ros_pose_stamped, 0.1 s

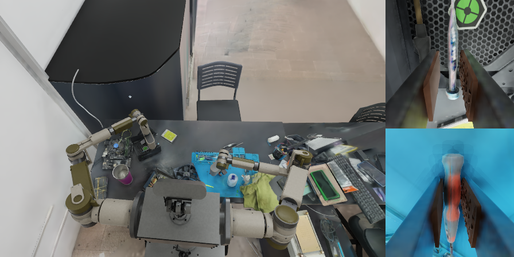R 368 -182 13, -1 0 -100, -72 70 1, 15. L 507 281 47, 0 0 -100, 85 53 0, 17. Camera -124 -45 1373, 51 3 -86, 8 -100 1
right_pose: {position: {x: 0.3675, y: -0.1824, z: 0.0132}, orientation: {x: 0.388, y: -0.922, z: -0.002, w: 0.003}}
right_gripper: {position: 0.0154}
left_pose: {position: {x: 0.5073, y: 0.2806, z: 0.0471}, orientation: {x: -0.486, y: -0.874, z: 0.000, w: 0.001}}
left_gripper: {position: 0.0170}

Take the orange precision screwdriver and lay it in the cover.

right_pose: {position: {x: 0.3702, y: -0.1802, z: 0.0374}, orientation: {x: 0.384, y: -0.923, z: -0.009, w: 0.003}}
right_gripper: {position: 0.0000}
left_pose: {position: {x: 0.5080, y: 0.2773, z: 0.1089}, orientation: {x: -0.485, y: -0.874, z: -0.002, w: 0.000}}
left_gripper: {position: 0.0160}
